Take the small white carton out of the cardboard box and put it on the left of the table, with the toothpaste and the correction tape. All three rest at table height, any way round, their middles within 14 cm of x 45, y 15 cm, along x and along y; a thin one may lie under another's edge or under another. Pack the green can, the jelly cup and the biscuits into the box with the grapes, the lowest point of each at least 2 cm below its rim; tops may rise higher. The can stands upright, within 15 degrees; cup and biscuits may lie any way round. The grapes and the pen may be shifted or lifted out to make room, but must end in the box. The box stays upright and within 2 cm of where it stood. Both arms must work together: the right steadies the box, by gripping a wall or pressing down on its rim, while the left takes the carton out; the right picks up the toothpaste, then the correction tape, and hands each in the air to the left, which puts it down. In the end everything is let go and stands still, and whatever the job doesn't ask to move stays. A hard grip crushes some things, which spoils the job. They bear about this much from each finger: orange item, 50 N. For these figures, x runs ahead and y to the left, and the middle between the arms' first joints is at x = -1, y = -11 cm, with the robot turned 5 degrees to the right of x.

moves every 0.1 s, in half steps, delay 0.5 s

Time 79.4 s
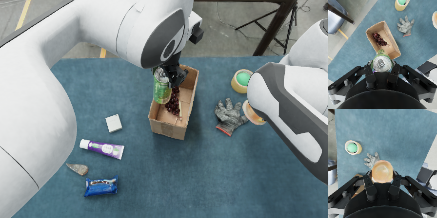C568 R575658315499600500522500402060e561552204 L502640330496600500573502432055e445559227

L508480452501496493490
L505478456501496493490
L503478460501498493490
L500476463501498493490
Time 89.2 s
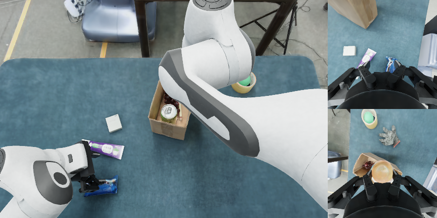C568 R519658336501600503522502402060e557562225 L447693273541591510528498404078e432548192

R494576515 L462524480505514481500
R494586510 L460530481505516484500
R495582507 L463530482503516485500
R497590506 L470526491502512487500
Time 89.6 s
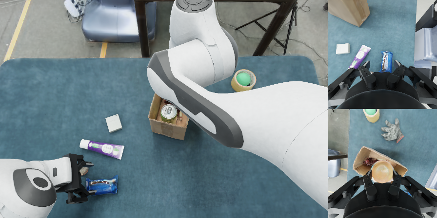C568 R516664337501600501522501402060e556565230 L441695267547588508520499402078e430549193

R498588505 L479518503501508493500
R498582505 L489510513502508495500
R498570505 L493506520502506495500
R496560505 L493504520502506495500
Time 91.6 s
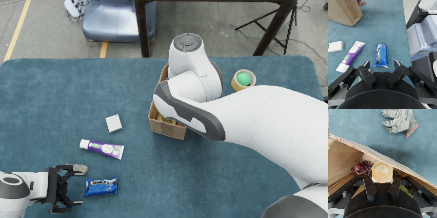C568 R516694338500600500522500403060e556575242 L433701262557582506511499401078e426550203

R500496504 L502496499
R500496504 L501496497
R500496504 L501498497
hold
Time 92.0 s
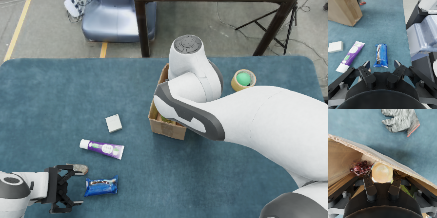C568 R516696338500600500522500402060e556576242 L433701262557582506511499401078e426550203

hold
hold
hold
hold
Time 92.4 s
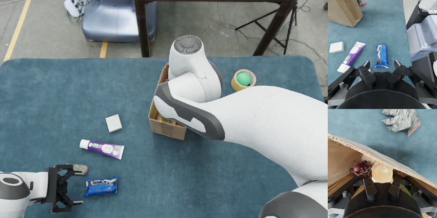C568 R516696339499600500522501402060e556576242 L434700262557582506511500401078e426550202

R501506497
R501512497
R501514497
R502518499
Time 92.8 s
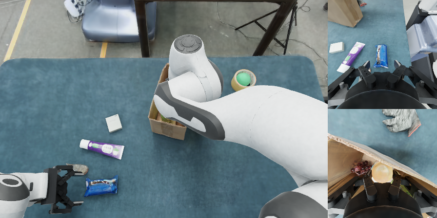C568 R516696339499600501522501402060e556576242 L434700262558582507511500401078e426549201

R500520500
R501516502
R500518504
R498518505
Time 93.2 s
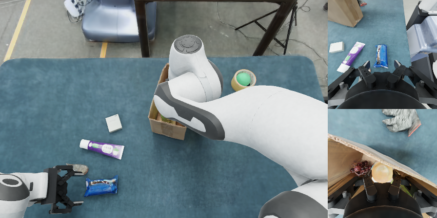C568 R516697339499600500522500402060e556577243 L434700262558582507512500401078e426549201

R498516505
R498518505
R498518505
R497516506
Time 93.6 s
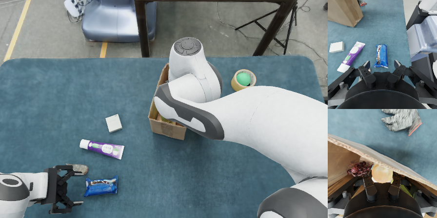C568 R516699338500600499522499403060e557578244 L434700262557582507512500401078e426549201

R497518506
R496524505
R496526505
R500500500500500500490
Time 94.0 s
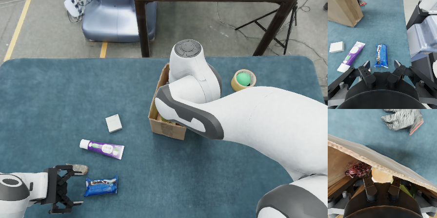C568 R516701338499600499522499402060e557579244 L434700262557582507512500401078e426549201

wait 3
R500500500500500500516 L517522502
R500500500500500500516 L535544506500502500500
R500500500500500500516 L547560506
R499500498500500500509 L551578501498506501500
R496470497 L544580501497506502500
R498440497 L534578504497506502500
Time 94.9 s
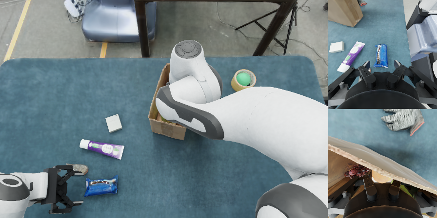C568 R517702338500600499522499402060e557579245 L434700262557582507512500401078e427550202

R500434496 L523562508
R503414489 L512546509
R501404486 L505532509
R501396481 L500522509
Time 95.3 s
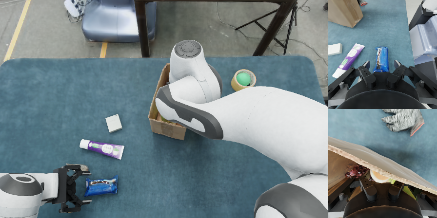C568 R517701339500600500522499402076e556578244 L441706262558581508513500401078e428551209

R501420481 L499518507
R504420482497496502500 L501516506
R504418482497496502500 L500516504
R505410481495496503500 L499516503
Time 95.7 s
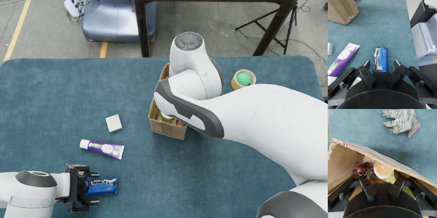C568 R516691340500600501520501402076e555575241 L444712262557582505512498401078e429553217

R505428484494496501500 L499514503
R529436475496496500500 L499510503
R551446465497496502500 L498504501
R568450458495496503500
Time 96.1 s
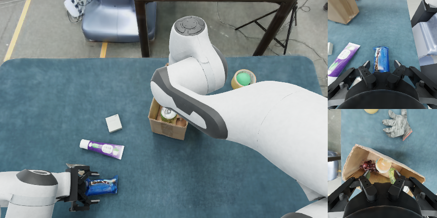C568 R516677340500600501520501402076e555570236 L444712263557582506511499401078e429554219

R586462448495496503500 L498496501502500499460
R592474440 L500494500502500499460
R596484433 L500494500502500499460
R572492440 L502494499502500499460
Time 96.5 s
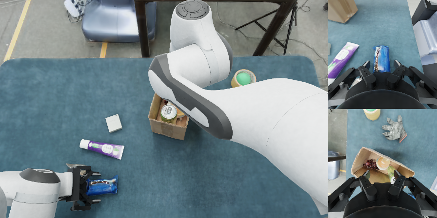C568 R518668340501600501521501402076e555566232 L444714263557582505510499401078e430555221

R570494441 L503496498500500500460
R574494443 L503496498500500500460
R583494443 L503496498500500500460
R569494451 L503496498
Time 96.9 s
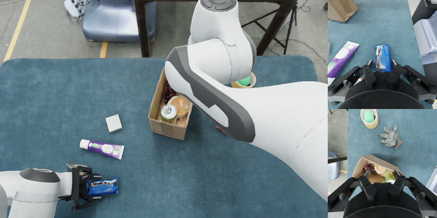C568 R530663336500600500521500402076e558562226 L443714263557582506510500401056e430555222

R573494450 L503496498
R575494449 L503496498
R582494446 L503496498
R568496453 L503496498
